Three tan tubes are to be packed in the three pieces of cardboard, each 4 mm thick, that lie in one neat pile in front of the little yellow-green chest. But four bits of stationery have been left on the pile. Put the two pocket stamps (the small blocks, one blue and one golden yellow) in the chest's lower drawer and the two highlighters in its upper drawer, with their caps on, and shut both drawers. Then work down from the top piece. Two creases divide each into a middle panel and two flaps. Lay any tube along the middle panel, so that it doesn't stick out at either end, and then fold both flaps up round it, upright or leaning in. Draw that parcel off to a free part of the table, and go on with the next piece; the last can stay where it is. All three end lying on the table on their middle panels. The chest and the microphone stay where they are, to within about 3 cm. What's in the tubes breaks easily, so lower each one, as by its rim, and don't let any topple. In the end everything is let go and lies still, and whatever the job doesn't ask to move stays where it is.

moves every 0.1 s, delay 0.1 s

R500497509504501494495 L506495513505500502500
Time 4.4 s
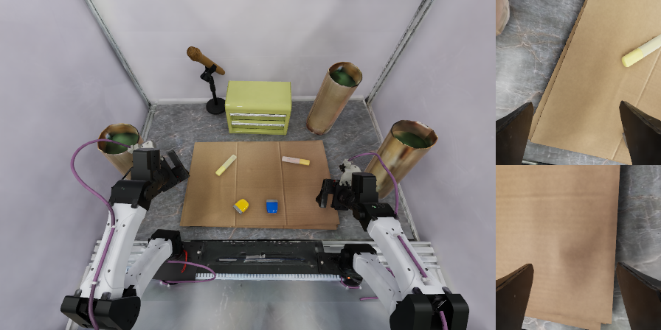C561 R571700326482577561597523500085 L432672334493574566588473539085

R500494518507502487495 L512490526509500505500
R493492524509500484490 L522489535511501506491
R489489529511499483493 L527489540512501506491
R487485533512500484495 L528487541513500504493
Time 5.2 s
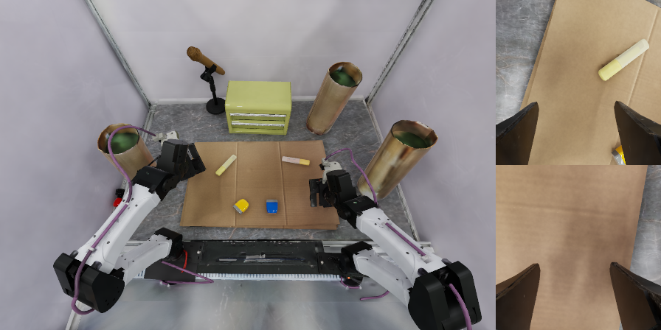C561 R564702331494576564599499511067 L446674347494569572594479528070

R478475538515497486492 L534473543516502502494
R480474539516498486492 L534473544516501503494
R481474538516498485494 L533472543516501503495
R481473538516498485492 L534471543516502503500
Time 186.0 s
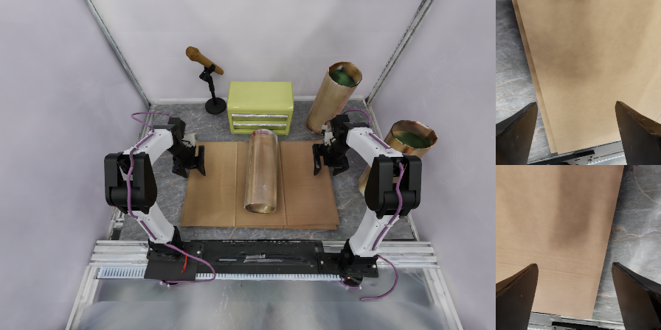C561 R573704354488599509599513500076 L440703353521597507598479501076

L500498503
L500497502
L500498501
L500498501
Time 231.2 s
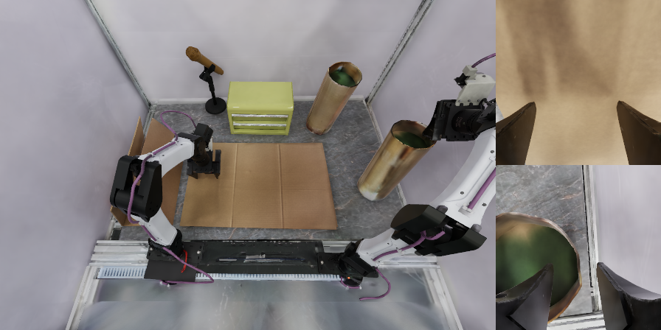C561 R632631350511571570599493491045 L452707352501598518600499499079

R503515503495500499500 L496513501
R502518503494500499500 L496513501
R502517503494500499500 L496513501
R502516504494500499500 L496513501499502501500
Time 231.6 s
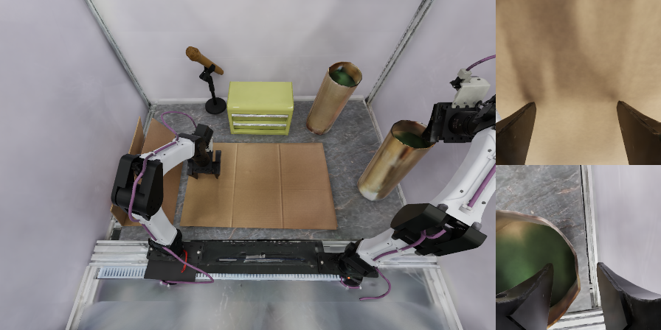C561 R632635350512573567599492491045 L451709353501598518600499499079

R502515504495499499500 L496513501
R502516504495499500500 L496514501
R502516505495499500500 L496512501
R501513505496499500500 L496513501
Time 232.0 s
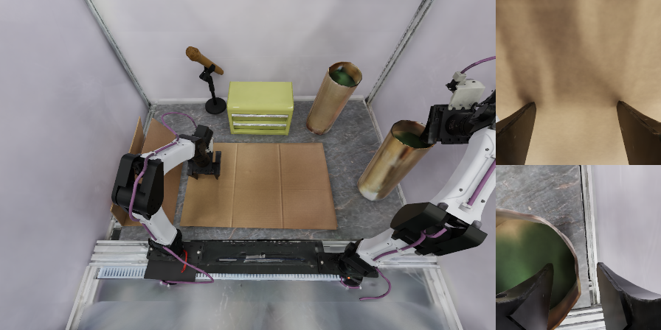C561 R633637350513575565599491491045 L451710353501598519600499497079

R501511505497499500500 L496513501
R501511505497499500460 L496512501
R501510505497499500460 L496512501
R501509505497499500469 L496512501
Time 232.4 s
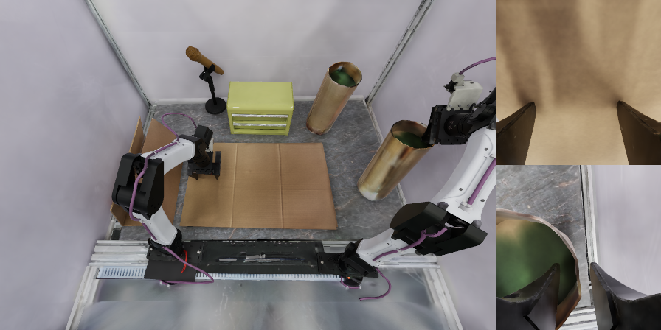C561 R633637350513575565599491491006 L451710353502598519600499497079

R501509504497499501495 L496512501
R501509503497500501495 L496511501
R501508503497500501495 L497511501
R501508503 L497510500
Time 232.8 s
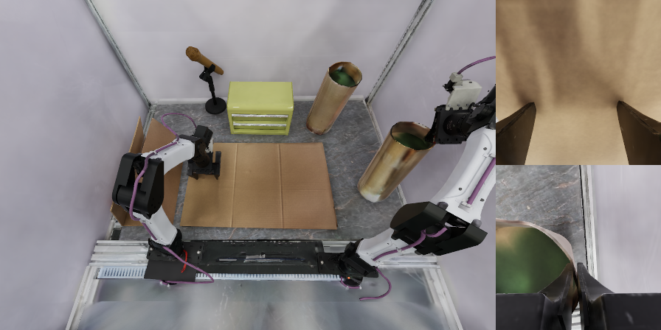C561 R632637350513575565599490491005 L451711353502598518600498497079

R501508502498500502496 L497510501
R501508502498500502496 L497510501
R501508502498500502496 L497510501
R501508502498500502496 L497510501
R501508502498500502496 L497510501
R501508502498500502496 L497510501
R501508501497500502496 L497510501
R501508501497500502496 L497510501
R501508501497500502496 L497510501
R500508501 L497510501
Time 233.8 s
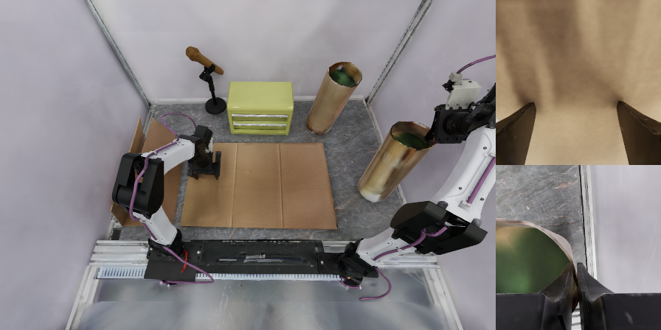C561 R633637351513575565599490491005 L451711353502598518600498497079

R500508501 L497510501
R500508501 L497510501
R494505493497500503496 L497504500
R488502485495499504496 L497498500
R481491478497498503496 L498499500
R475480472499497502496 L500499500
R475478471
R469467474503494498496 L502499500
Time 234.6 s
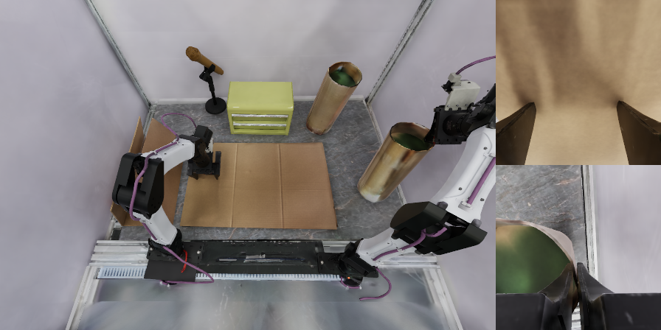C561 R631637348512577563599491493005 L451711353502598518600498497079

R463456478508491495496 L505499500
R461449482512489492496 L507499500
R459437486517488489496 L509499500
R461430490521486487496 L510499500
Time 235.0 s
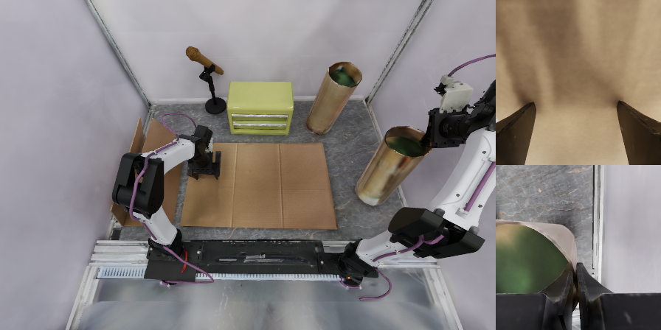C561 R623633344509577563599488501005 L451710353502598518600499497079

R465434493521487488496 L511499500
R463437495521485487496 L514499500
R460440495521484487496 L516500500
R464445495520485488496 L516500500
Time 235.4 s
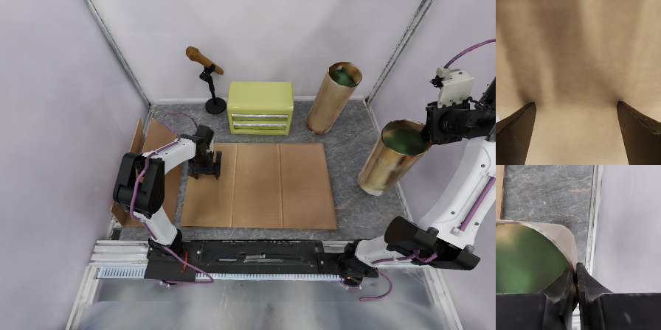C561 R614622344507569572597478512005 L451710353499598518600501497079

R461443494522485486496 L518500500
R459441494525484484496 L520501499
R466447496523487486496 L520501499499499497500
R467450496524487484496 L520501499499500496500
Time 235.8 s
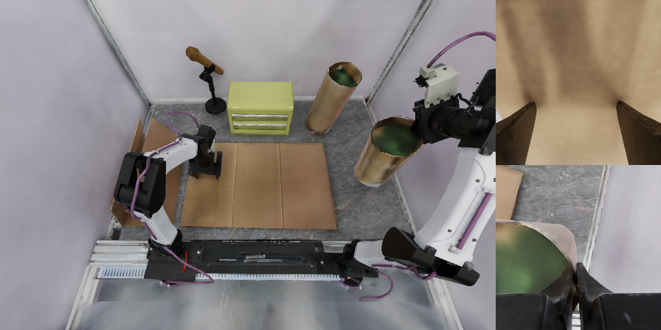C561 R602614343500561579591468525005 L451710353497598519600504497079

R469454498524488483496 L520500500498500495500
R462460501524486481496 L520500500498500495500
R457459499526485481496 L520501500498500495500
R472457499525490485496 L519501499499500495500
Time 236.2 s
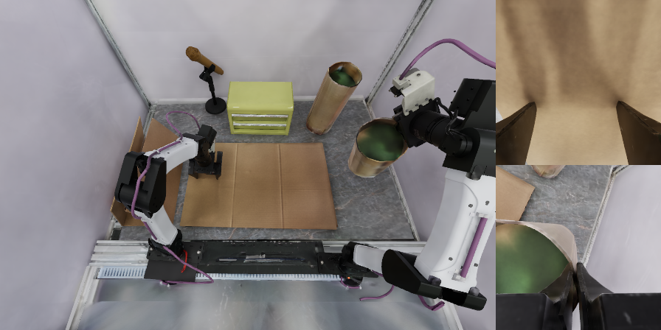C561 R588613342492556583581455537005 L451710353496598518600504497079

R475457499526491486496 L520500500499500495500
R475458501526491486496 L520500500499500495500
R477462502524493487496 L520500500499500495500
R471463499524490490496 L520500500499500495500
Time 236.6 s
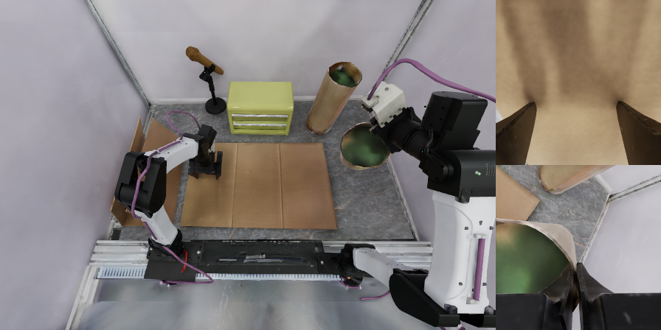C561 R577614341485551585569444546005 L451710353496598518600504497079

R472461499525491491496 L519499500499500495500
R473463499525491492496 L520500500499500495500
R469463499525490493496 L520500499499500495500
R469464500525491494496 L520499500499500495500
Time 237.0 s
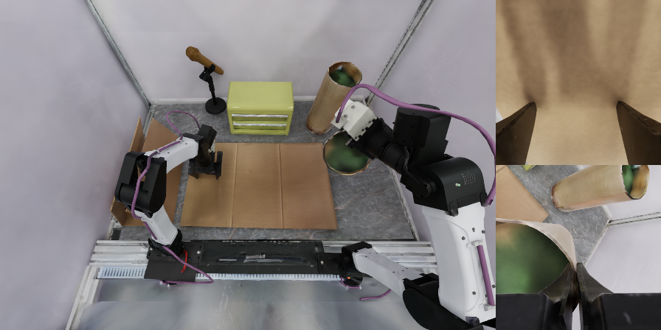C561 R564616339476548584555435553005 L451710353496598518600504497079

R470465501525491495496 L520500500499500495500
R469465501525491496496 L520500500499500495500
R471465501525491498496 L519500500499500495500
R471464501525491499496 L519500499499500495500
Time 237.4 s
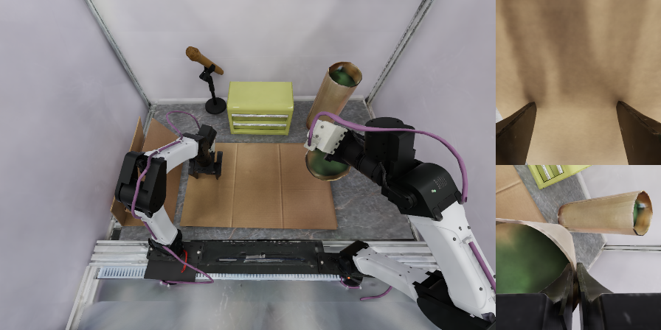C561 R550621338466546582538427557005 L451710353496598518600504497079

R469464501525490500496 L519500500499500495500
R468463501525490501496 L519500500499500495500
R467463502524490501496 L519500500499499495500
R466463502524489502496 L518500499500499495500
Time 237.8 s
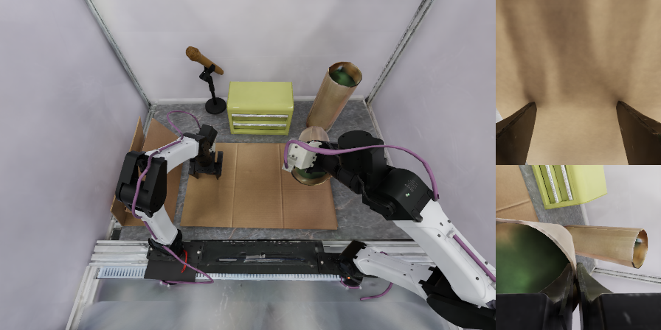C561 R537625336455544578522421557005 L452710353496598517600505497079

R465464503523489503496 L517500499500499495500
R463468504522489503496 L517500500500500495500
R475465505519493505496 L517500500500500495500
R475465505519493505496 L517500500500500495500
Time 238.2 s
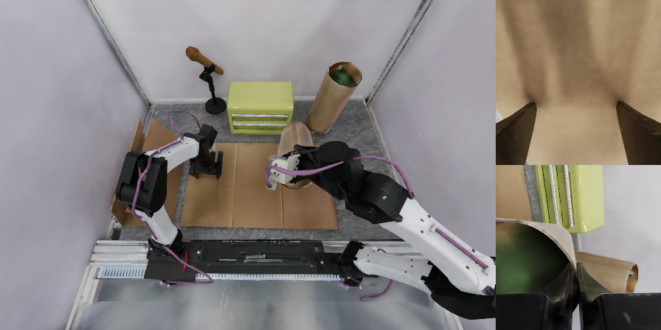C561 R524629335446542573508416554005 L452710353496598517600505497079

R473464505519492505496 L517500500500500495500
R465467503519489504496 L517500500500500495500
R472466503518492506496 L517500500500500495500
R478470503516493507496 L517502500500500495500
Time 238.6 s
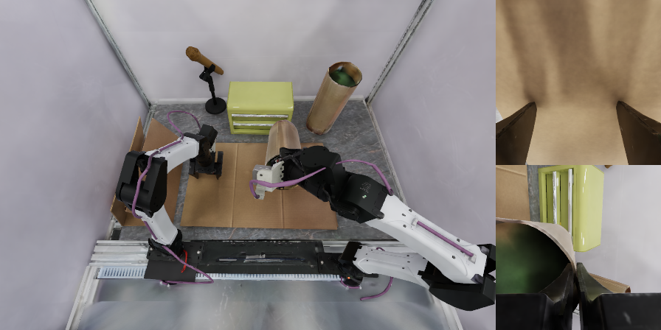C561 R514633335441542569497414551005 L452710353496598517600505497079

R484470503516494508496 L517504500500500495500
R484470503515494508496 L517505500500500495500
R484470503515495508496 L517506500500500495500
R485467503514495508496 L517507500500500494500
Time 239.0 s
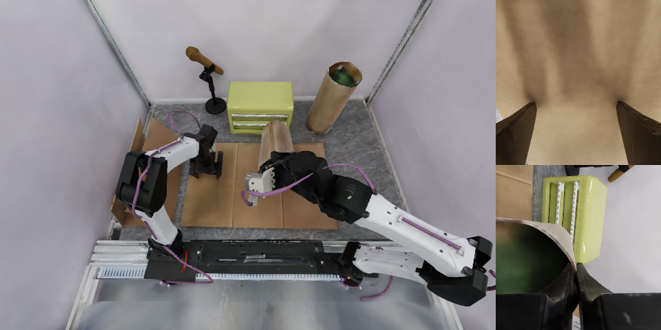C561 R510637334439543566491413548005 L452710353496598517600505497079

R490465503513497509496 L517506500500500495500
R494464503513498510496 L517506500500500495500
R497465503512499511496 L517506500500500495500
R499467503512499511496 L517506500500500494500
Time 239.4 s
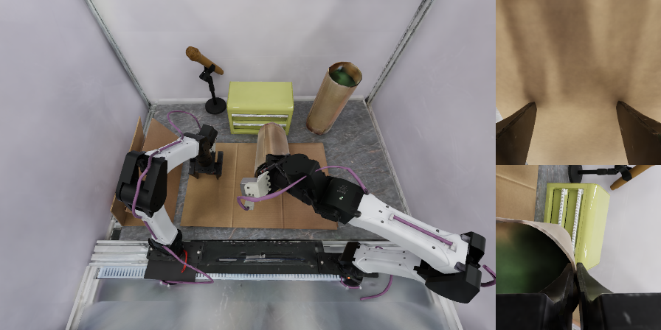C561 R508641334438544565488413547005 L452710353496598517600505497079

R500466503511499511496 L517506500500500494500
R500462503512500511496 L517506500500500495500
R500457504512500512496 L517506500500500495500
R500454504513500513496 L517506500500500494500
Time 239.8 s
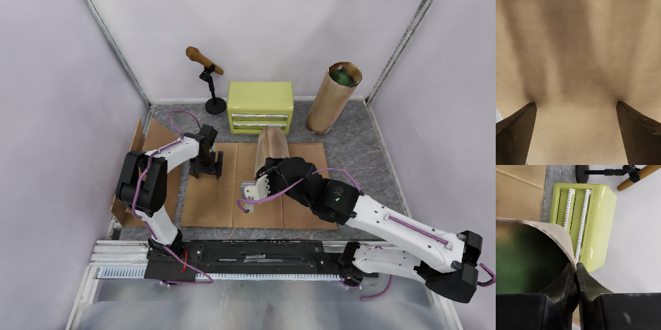C561 R508644334439546564486414548005 L452710353496598517600505497079

R500453504513500513496 L517506500500500494500
R500454504513500513496 L517506500500500495500
R500453504513500512496 L517506500500500495500
R500455504512500512496 L517506500500500494500
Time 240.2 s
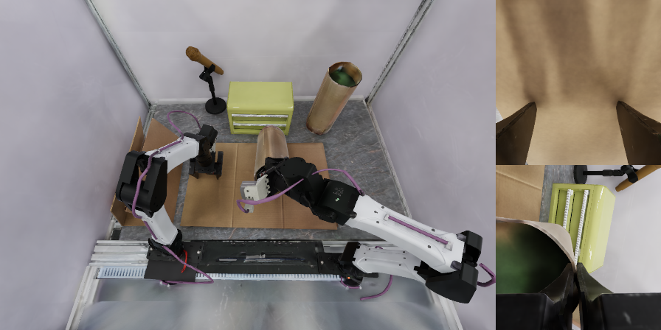C561 R508642334437543565488412546005 L452710353496598517600505497079

R500461504510500511496 L517506500500500494500
R499471504507501508496 L517506500500500495500
R498481504504501506496 L517506500500500495500
R498489503502501503496 L517506500500500495500
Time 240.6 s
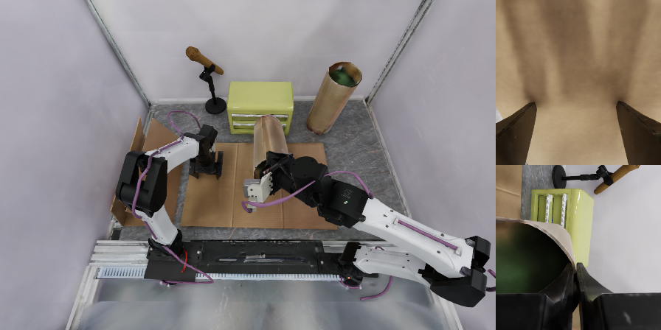C561 R508634334434533567494408539005 L452710353496598517600505497079

R499492503 L517506500500500495500
R499494502 L517506500500500494500
R499496502 L517506500500500494500
R500500502 L517506500500500495500
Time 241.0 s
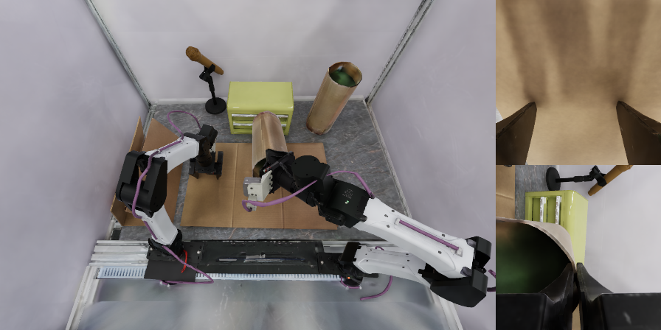C561 R508632334433531568496408538005 L452710353496598517600505497079

R500503502 L517506500500500495500
R500504501 L517506500500500495500
R500503500 L517506500500500494500
L517506500500500494500
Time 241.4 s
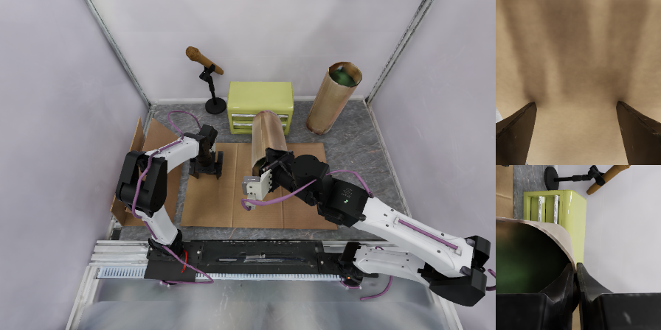C561 R507632335434531568496408538005 L452710353496598517600505497079

L517506500500500495500
L517506500500500495500
L517506500500500495500
L517506500500500495500
L517506500500500494500
R498507502 L517506500500500495500
R495511504 L517506500500500495500
R489520508498500500496 L517506500500500495500
R484528512497500500496 L517506500500500495500
R484535512497500500496 L517506500500500495500
R486539511 L517506500500500494500
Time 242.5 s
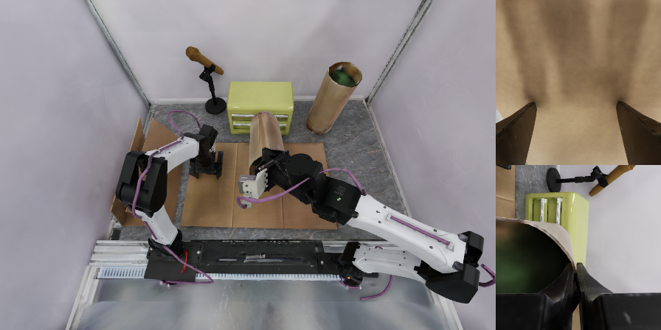C561 R504636337434532568496408539005 L452710353496598517600505497079

R492540506 L517506500500500495500
R496538504 L517506500500500495500
R498536502501500501496 L517506500500500495500
R499535501 L517506500500500495500
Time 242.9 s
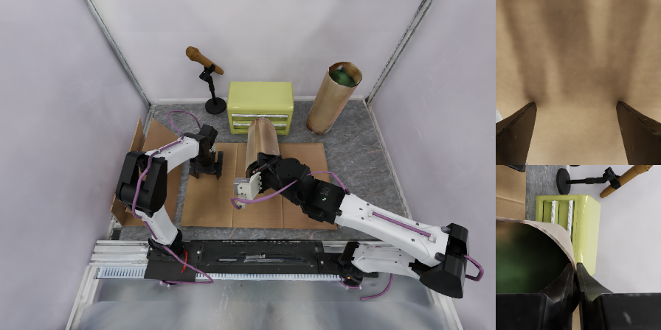C561 R502645338435534568495409541005 L452710353496598517600505497079

R499536498504499501496 L517506500500500494500
R499537495505499500496 L517506500500500495500
R498537487509499499496 L517506500500500495500
R497535480512499497496 L517506500500500495500
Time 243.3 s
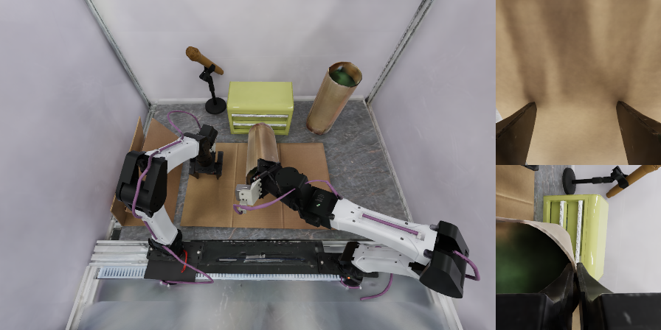C561 R502654337434530569496407537005 L452710353496598517600505497078

R498539474514499495496 L517507500500500495500
R499540472514499495496 L517507500500500495500
R499541473514500495496 L517507500500500495500
R500542474515500495496 L517506500500500495500
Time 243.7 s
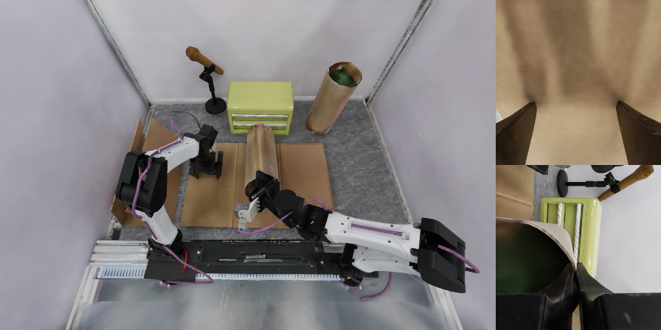C561 R500663329434523572492403523005 L452710353496598517600505497078

R501541476515500495496 L517506500500500494500
R502538477514499496496 L517506500500500495500
R504528484510499497496 L517507500500500495500
R505524486509499498496 L517506500500500495500
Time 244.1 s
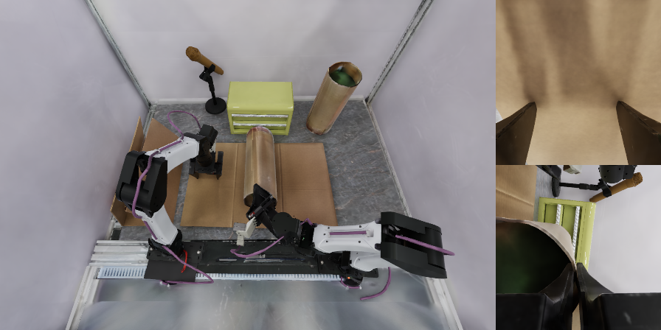C561 R498673323435515575488401509005 L452710353496598517600505497078

R506522488508499498496 L517506500500500495500
R506522488507499497496 L517506500500500495500
R507521488507499496496 L517506500500500495500
R508518489506499496496 L517506500500500495500
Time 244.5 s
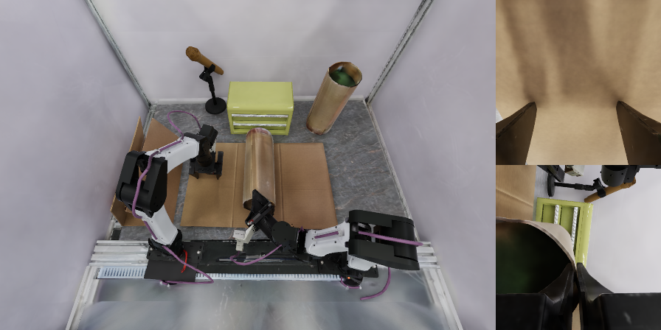C561 R498677321436509576489401503005 L452710353496598517600505497078

R508518490506498495496 L517506500500500495500
R508517490505498494496 L517506500500500495500
R508514491504498494496 L517506500500500495500
R508514491504498494496 L517506500500500495500
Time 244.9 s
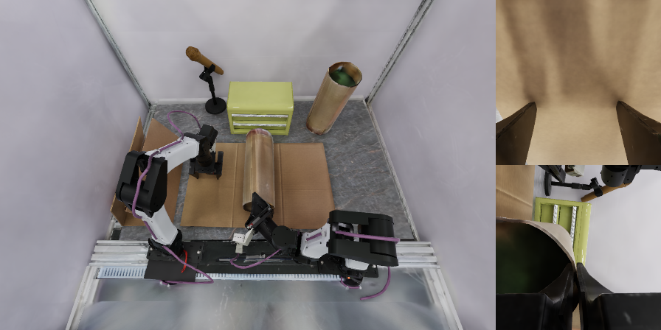C561 R497680320436506576490401499005 L452710353496598517600505497078

R508516491505498493496 L517506500500500495500
R508518491505498492496 L517506500500500495500
R509517491504498492496 L517506500500500495500
R510510493502498495496 L517506500500500495500
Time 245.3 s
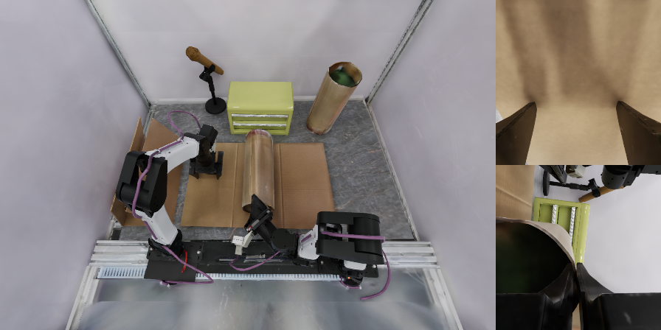C561 R497683319436505577487401495005 L452710353496598517600505497078

R511507494501498497496 L517506500500500495500
R510508494501498496496 L517506500500500495500
R510508494501498496496 L517506500500500495500
R510508494501498496496 L517506500500500495500
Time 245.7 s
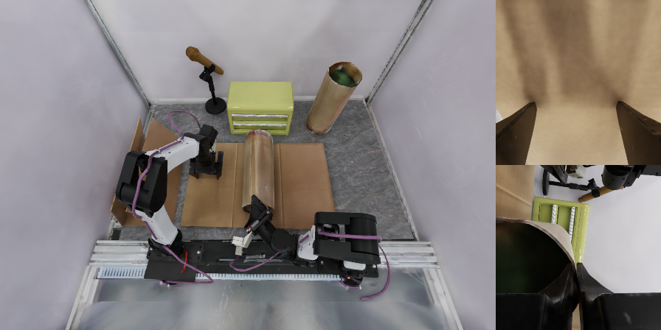C561 R497683319436504577487401495005 L452710353496598517600505497078

R509507495501498496496 L517506500500500495500
R506507496501498496496 L517506500500500494500
R504507498500499496496 L516506500500500495500
R502507499500499496496 L517506500500500495500
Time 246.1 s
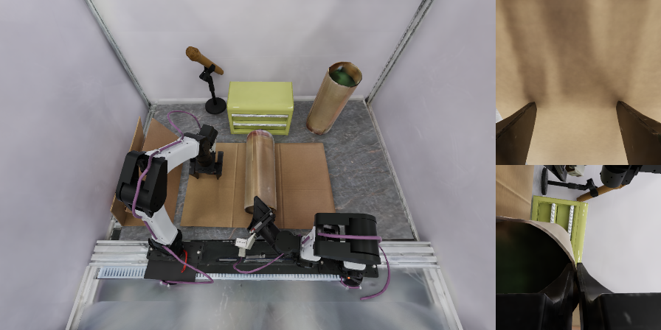C561 R499683317435504576487401494005 L452710353496598517600505497078

R501507499500499497496 L517506500500500495500
R500506500499499497496 L516506500500500495500
R500506500499500497496 L517506500500500495500
R500506500499500497496 L517506500500500495500
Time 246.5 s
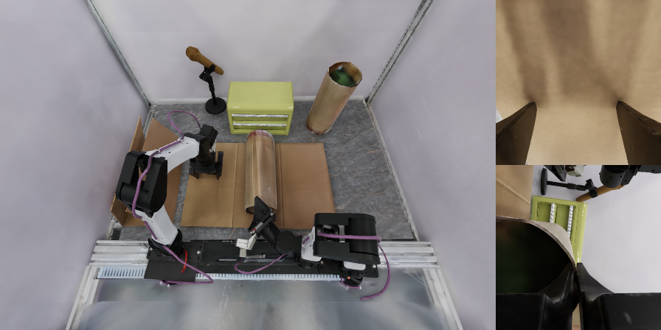C561 R499683317435503576487401493005 L452710353496598517600505497078

R500507500499500496496 L516506500500500495500
R500506500499500497496 L517506500500500495500
R500506500499500497496 L517506500500500495500
R500506500499500497496 L517506500500500495500
R500506500499500497496 L517506500500500494500
R500504500500500497496 L517506500500500495500
R500501500501500497496 L517506500500500495500
R500498499502500497496 L516506500500500495500
R501495497503501497496 L516506500500500495500
R501495494503502497496 L516506500500500495500
R501495491502503497496 L516506500500500495500
R502495492501504499496 L517506500500500495500
